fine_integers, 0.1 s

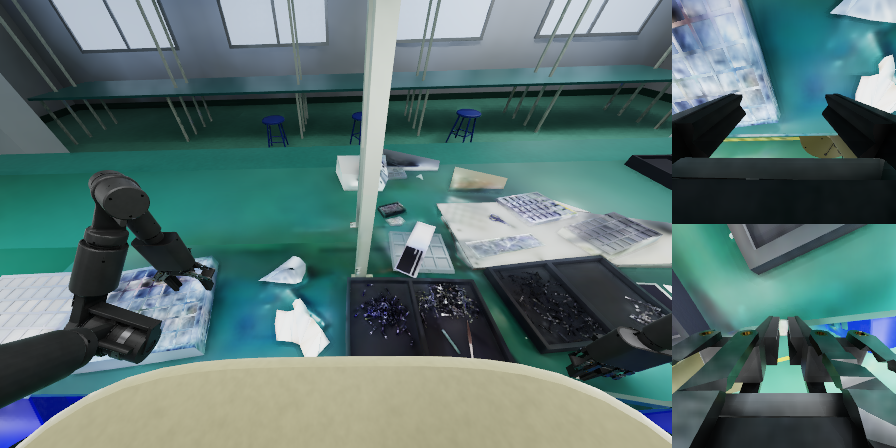R 277 -613 48, -2 2 -100, -28 -96 -1, 9. L 460 414 181, -2 -1 -100, -1 -100 1, 78. Base. Camera 113 -1 746, 73 2 -68, 0 -100 -3
27719,-61260,4806,-30950,4494,374,869,46016,41437,18134,31279,-81,-350,7760,0,0,0

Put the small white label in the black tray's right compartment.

29580,-57204,5557,-31000,4195,472,429,46027,41411,18137,31276,-92,-342,7760,0,0,0
